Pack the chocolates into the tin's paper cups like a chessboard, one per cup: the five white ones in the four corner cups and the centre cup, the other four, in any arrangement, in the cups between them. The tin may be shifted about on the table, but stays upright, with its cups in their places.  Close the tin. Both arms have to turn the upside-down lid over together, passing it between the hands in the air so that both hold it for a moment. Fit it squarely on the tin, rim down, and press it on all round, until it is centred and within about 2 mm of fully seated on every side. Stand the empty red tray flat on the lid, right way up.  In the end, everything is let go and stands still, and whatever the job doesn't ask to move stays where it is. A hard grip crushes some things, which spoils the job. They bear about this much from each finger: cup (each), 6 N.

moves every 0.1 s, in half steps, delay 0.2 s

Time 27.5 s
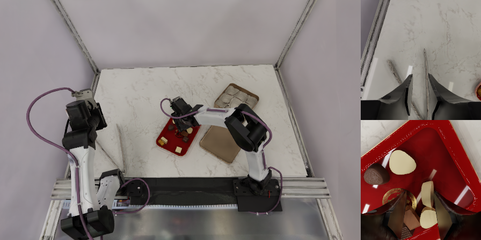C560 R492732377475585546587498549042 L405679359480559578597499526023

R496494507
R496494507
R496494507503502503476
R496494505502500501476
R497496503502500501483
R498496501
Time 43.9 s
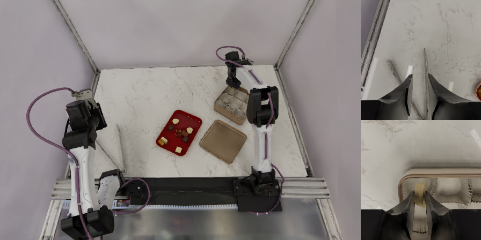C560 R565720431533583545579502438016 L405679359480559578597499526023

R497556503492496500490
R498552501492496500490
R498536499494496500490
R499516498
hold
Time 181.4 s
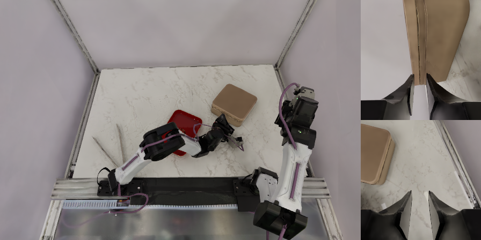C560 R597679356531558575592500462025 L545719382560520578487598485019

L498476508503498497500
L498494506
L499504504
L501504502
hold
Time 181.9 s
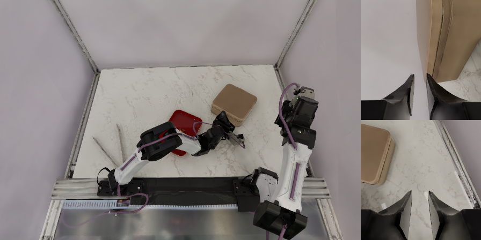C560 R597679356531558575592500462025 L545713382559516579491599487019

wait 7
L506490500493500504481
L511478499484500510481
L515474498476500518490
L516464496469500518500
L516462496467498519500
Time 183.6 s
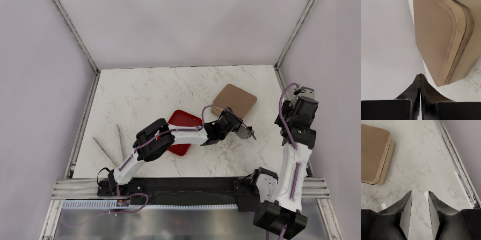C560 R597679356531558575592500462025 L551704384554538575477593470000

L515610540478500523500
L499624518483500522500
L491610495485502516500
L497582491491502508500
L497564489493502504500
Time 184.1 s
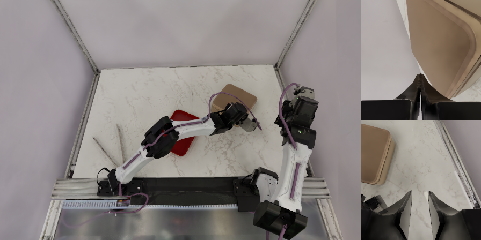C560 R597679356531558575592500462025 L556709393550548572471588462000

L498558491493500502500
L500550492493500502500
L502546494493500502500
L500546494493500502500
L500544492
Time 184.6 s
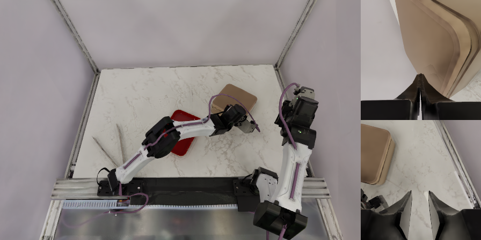C560 R597679356531558575592500462025 L555712392549550571469586461000

L500540494
L500528494
L501514496
L501506496
L501506496
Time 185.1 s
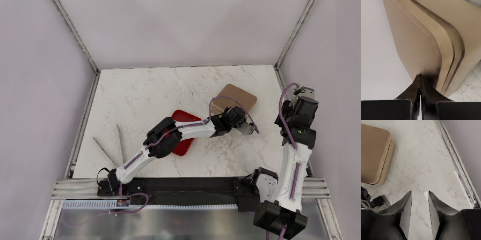C560 R597679356531558575592500462025 L555717392549552570468585458000

L501506496
L499506496
L499506496
L499506496
L499506496
L499506496
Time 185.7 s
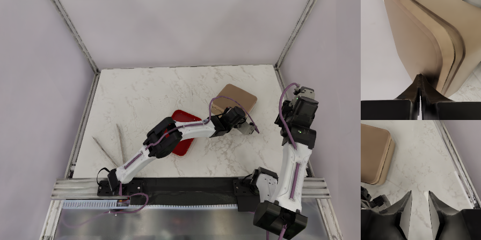C560 R597679356531558575592500462025 L555717392549552570470586458000

L499506498
L499506498
L497514495
L494524492
L493524488
L488524484
L486524479496502507500
L482524476495504509500
L479524473493504510500
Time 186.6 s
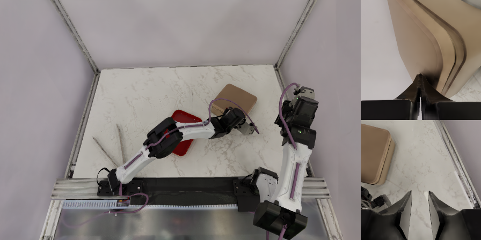C560 R597679356531558575592500462025 L555717392550548572473588461000

L480514475493504508500
L478514475493502510500
L478514477493502510500
L480516477493502510500
L479516479493502510500
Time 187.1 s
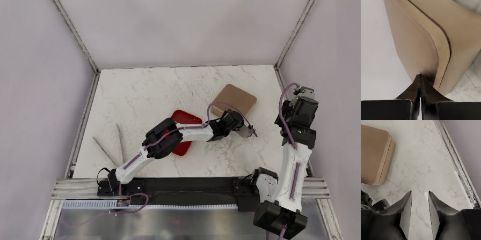C560 R597679356531558575592500462025 L554718390551547572473588461000

L481516482493500510500
L482516484492500512500
L488488492492500512500
L492462500492500512500
L487444494492500512500
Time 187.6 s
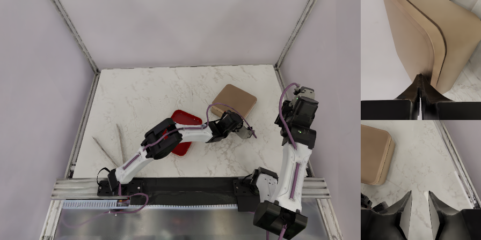C560 R597679356531558575592500462025 L553718388552547572473588462000

L483428487493500508500
L470430468
L458430452
L454434444502498494500
L457436449505498491500
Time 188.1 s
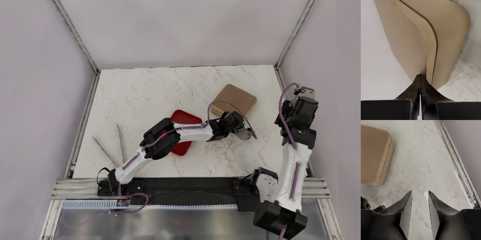C560 R597679356531558575592500462025 L551719385548555568465583457000

L478430477508496486500
L491420502510494480500
L503410518513492477500
L504410522513492477500
L502410521513492479500
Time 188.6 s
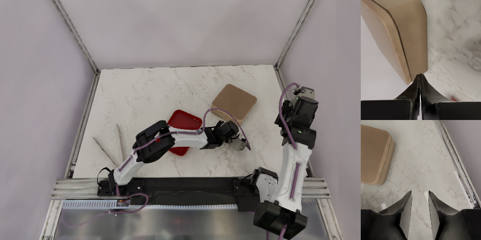C560 R597679356531558575592500462025 L544722374547561564459579455000

L502410521512492481500
L502416521512492483500
L501436517508494486500
L502466513505496491500
L502492507
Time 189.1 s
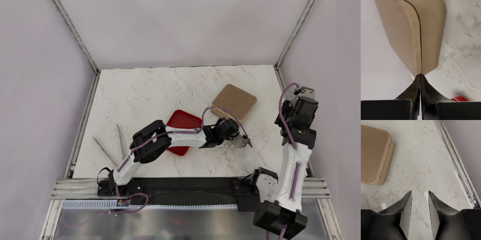C560 R597679356531558575592500462025 L545713375550555567465584458000

L503504503
L501506502
L501506502
L501508502
L501508502
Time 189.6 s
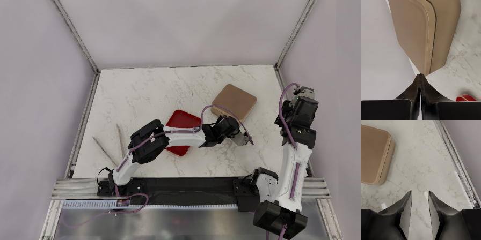C560 R597679356531558575592500462025 L545709376551552569469586459000

L502510501
L500512500
L499516498
L499516498
R483510514493496502475 L491490489500500500500
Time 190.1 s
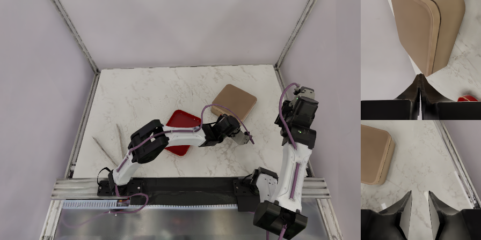C560 R597679356531558575592500462025 L546708376551551569470586459000

R468518530488492505475 L484464478502498494500
R429536560476482509484 L476464470
R399546584469472513500 L467462463
R382550598464468514500 L474462467503500497500
R379548595462468514500 L487468473
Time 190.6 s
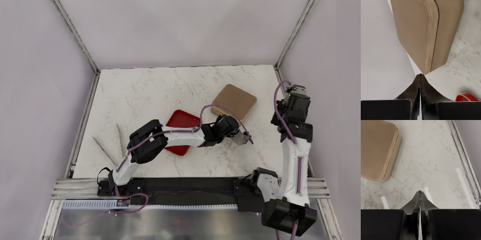C560 R590683361523565573595499470000 L543708376550551570470586458000

R381544589462470509500 L494476479
R381542589461468505500 L492484485
R378546591462466501500 L492486485
R378550591461466499500 L492486485
R405550565471474498500 L493506488499502502500
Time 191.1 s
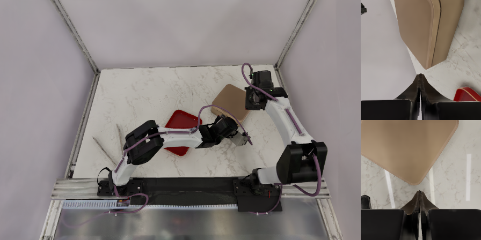C560 R566696382502583555600501495000 L542706374551550570471586459000

R433550542480482498500 L498526491498502506500
R467532507485490500500 L501528498
R483508501494494500500 L500526500
R485492500 L500526500
R489490497 L500526500
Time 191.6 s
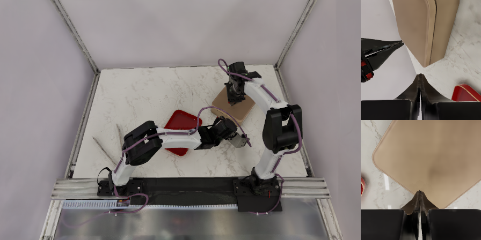C560 R553707394497591541600499508000 L541706372550551570470586459000

R489490497 L500526500
R489490497 L500526500
R489492497 L502524501
R492496493 L502522501
R496502493 L502522501
R500504494 L502518501
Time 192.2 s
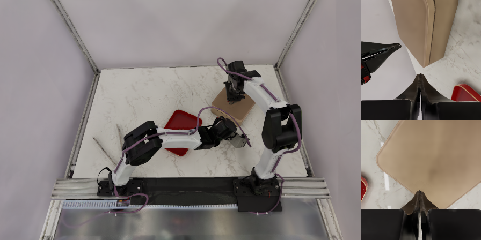C560 R551706395496591542600500509000 L541706372550551570470586459000

L502510501
hold
L502496501
L502496501
hold
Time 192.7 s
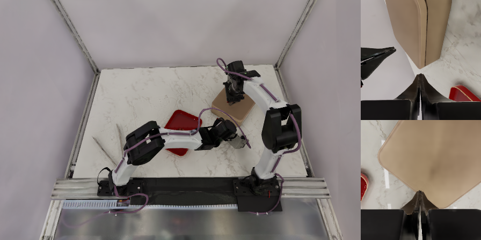C560 R551706394496591541599500510000 L541709372549553569468585458000

R497516503502500501500
R493532504506498502500
R493552504
R493566502502500501500
R496566505
R497566510
R499556498502500501500
R497542489498500499500
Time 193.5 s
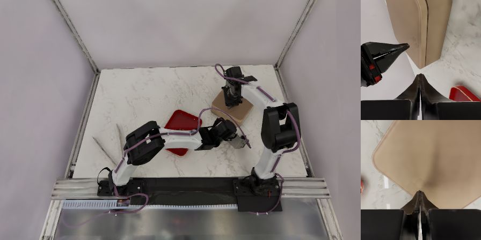C560 R550713393496591540599500511000 L541709372549552569468585458000

R502484494504500501500
R506444494504498501500
R546434506506498502500
R587424522510498503500
R623464535508500502500
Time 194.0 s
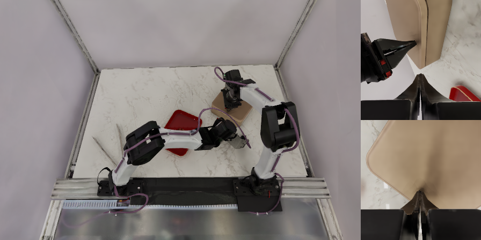C560 R550716393495592540599500512000 L541709372549552569468585458000

R648512537502502499500
R602546523
R552568514498496499500
R515560505498494499500
R500546492498496501500
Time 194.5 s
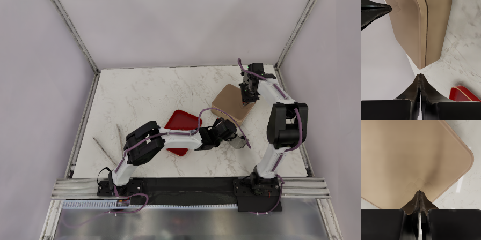C560 R572714398497591541600499508000 L541709372550553569468585458000

R502488494
R500448492504500501500
R496452532499500502500
R489458576498500501500
R483486618501500502500
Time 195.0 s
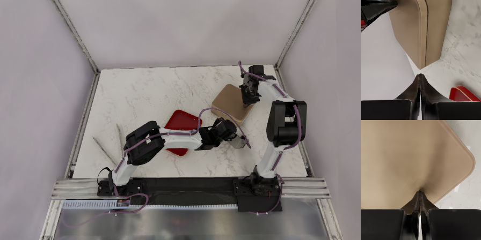C560 R572717398497592540599499511000 L541709372550553569468585458000

R478532621498500501500
R483568568491502502500
R493572531493504502500
R500546500496506501500
R502532494498506501500
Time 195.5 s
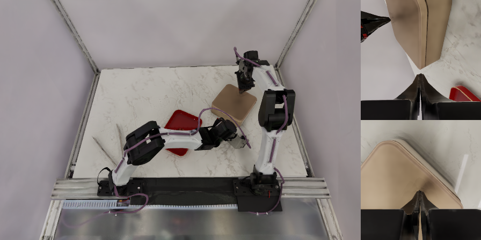C560 R569716419495591541599499513000 L541709372550553569468585458000

R500492492498506501500
R499450489500506500500
R460434488504508501500
R421422491510508503500
R385454488510508503500
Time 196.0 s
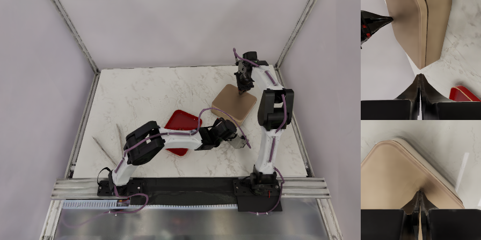C560 R569716419495591540599499513000 L541709372550553569468585458000

R371480486510508503500
R416516489506510502500
R464548495504514501500
R506552495500516500500
R524542497499516498500
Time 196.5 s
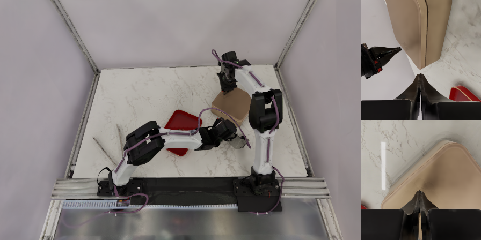C560 R547714417492591541598500518000 L541709372550553569468585458000

R524492497501514498500
R525452493501514498500
R524442497501512498500
R522434504501512498500
R521448506502512499500
